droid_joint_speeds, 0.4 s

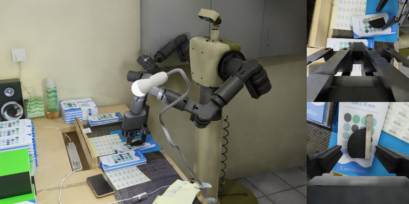R joints -25 115 41 -37 30 88 27, 460 40 35, 16 7 -98, 37 -93 -1, 73. L joints -146 -80 134 -72 -63 89 43, 552 189 120, 4 -47 -88, -100 -8 0, 0. Camera 944 1615 855, -32 -88 -34, -94 34 0

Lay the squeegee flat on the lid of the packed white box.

[0.13, -0.33, -0.07, -0.63, 0.32, 0.45, 0.14, 0.04, 0.00, 0.00, 0.00, 0.00, 0.00, 0.00, 0.00, 1.00]
